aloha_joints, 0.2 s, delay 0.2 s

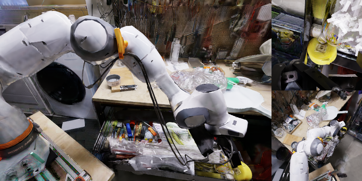R joints -25 65 -31 -83 24 164 -4, 462 -646 -109, 2 -48 -88, 80 54 -27, 87. Camera 22 -509 453, 64 48 -59, 59 -81 -2
[-0.443, 1.133, -0.547, -1.453, 0.413, 2.856, -0.074, 1.00]

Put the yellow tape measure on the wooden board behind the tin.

[-0.465, 1.247, -0.586, -1.322, 0.407, 2.866, -0.041, 1.00]
